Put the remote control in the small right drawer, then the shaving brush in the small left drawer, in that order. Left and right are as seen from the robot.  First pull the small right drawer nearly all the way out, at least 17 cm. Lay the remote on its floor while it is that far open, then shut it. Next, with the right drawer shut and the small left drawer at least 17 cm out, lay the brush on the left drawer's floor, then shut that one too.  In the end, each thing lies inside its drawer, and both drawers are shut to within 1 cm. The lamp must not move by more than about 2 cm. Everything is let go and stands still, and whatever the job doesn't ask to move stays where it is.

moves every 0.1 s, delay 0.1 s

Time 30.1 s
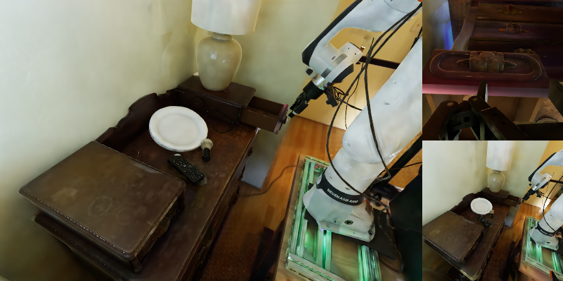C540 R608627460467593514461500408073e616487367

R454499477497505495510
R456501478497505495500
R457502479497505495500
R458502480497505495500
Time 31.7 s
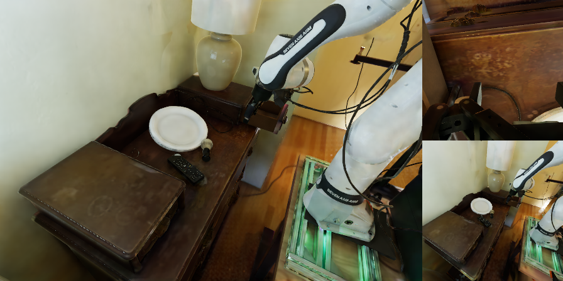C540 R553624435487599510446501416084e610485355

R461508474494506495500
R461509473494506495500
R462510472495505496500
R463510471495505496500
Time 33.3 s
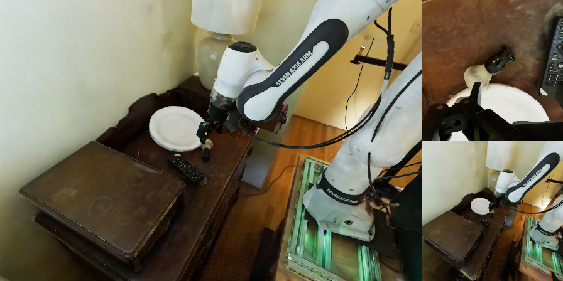C540 R511623396486598515432501427084e601486351

R464523468499505500500
R464532474499505500500
R467538480498504500500
R473536487497504499500
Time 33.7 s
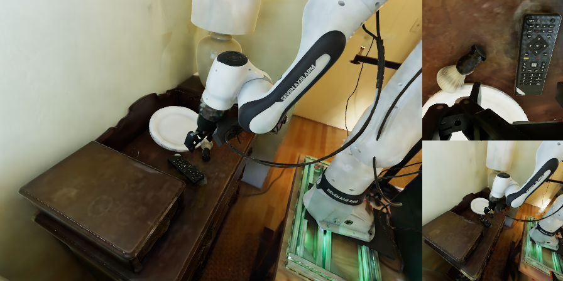C540 R502626387483597519430502429084e596487354

R478536492496503499500
R481533497496503498500
R484531500497502498500
R486528502498502498500
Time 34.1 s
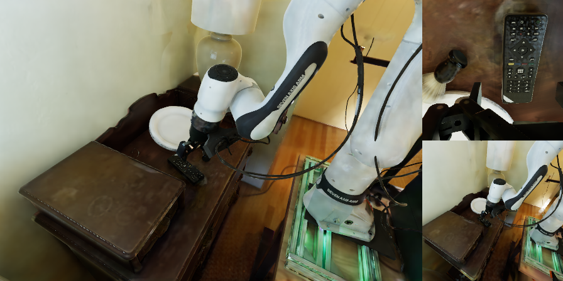C540 R496633384482597519429500430084e588490361

R488526502498502498500
R490524502498502498500
R491522502498502498500
R492521503499502498500
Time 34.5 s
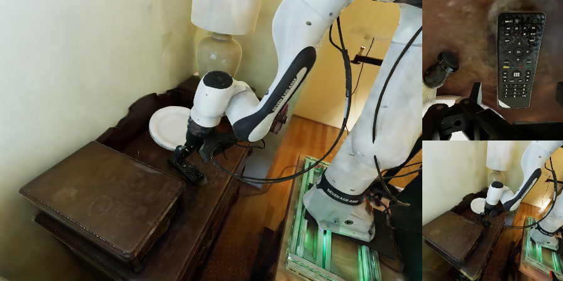C540 R494637383482597518429500430084e583492365

R492521503499502498500
R493520503499502497500
R495517504499502497500
R496515504499501497500
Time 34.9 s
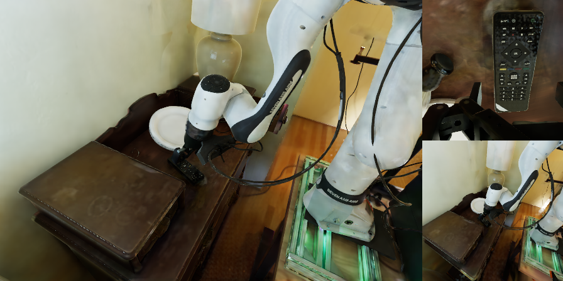C540 R492640383482597518428499430084e581494367

R497513505
R498513505
R499512505
R499512504
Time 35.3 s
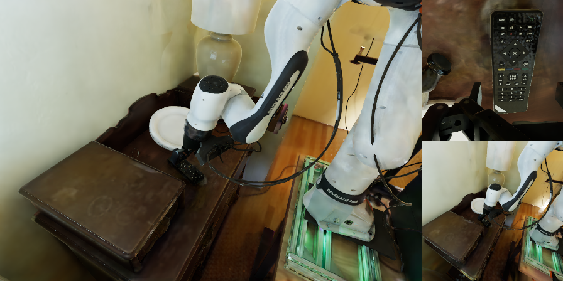C540 R492641383482597518428499430084e579494368

R499509503
R500505502
hold
R501498501
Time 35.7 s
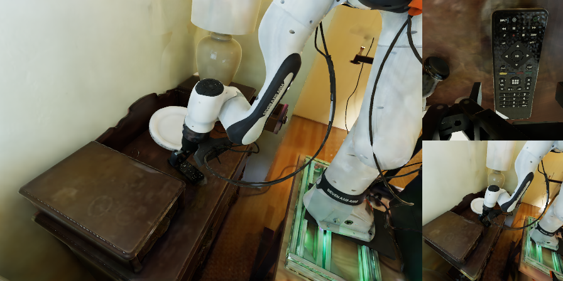C540 R491644384484597517428500431084e577496369

R501497501
R502497501
R502497500
R502497500
R502497500
R502497500
R502497500
R502498500
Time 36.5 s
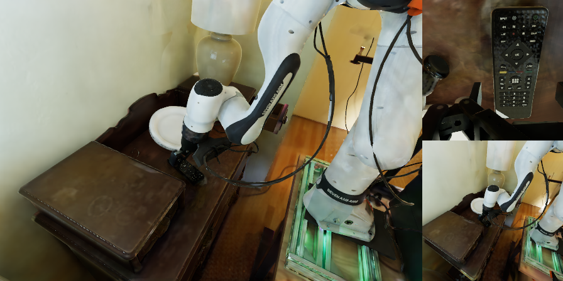C540 R491644384484597517428501431084e577496369

R502499499
R503500499
R503500499
R502500499
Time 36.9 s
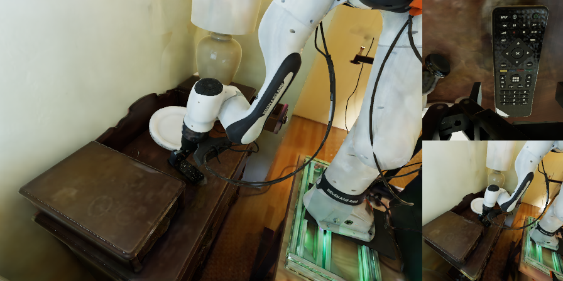C540 R491643384484597518428501431084e577496369

hold
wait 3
R499511499
R498521498499498501500
R496531500
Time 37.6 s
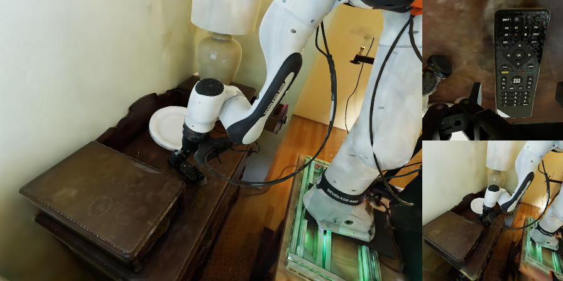C540 R492644384484597518428502430084e577496369

R492539501
R489536502
R486532502
R485523500
